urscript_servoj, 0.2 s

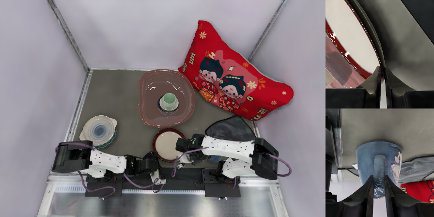R joints 67 76 43 -71 13 -40, 99 -225 78, 9 -29 -95, 95 31 0, 15. L joints -87 77 18 7 -23 68, 110 43 29, 41 -56 -72, -39 60 -69, 5. Camera -141 22 977, 50 -1 -87, 1 -100 2
servoj([1.1649, 1.3188, 0.7549, -1.2396, 0.2200, -0.6903]) # right
rq_move(211) # right
servoj([-1.5201, 1.3360, 0.3221, 0.1306, -0.3979, 1.1798]) # left
rq_move(241) # left

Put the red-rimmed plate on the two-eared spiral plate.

servoj([1.1325, 1.3070, 0.8836, -1.3897, 0.2284, -0.7230]) # right
rq_move(255) # right
servoj([-1.6081, 1.2206, 0.3971, -0.0445, -0.4714, 1.1099]) # left
rq_move(255) # left
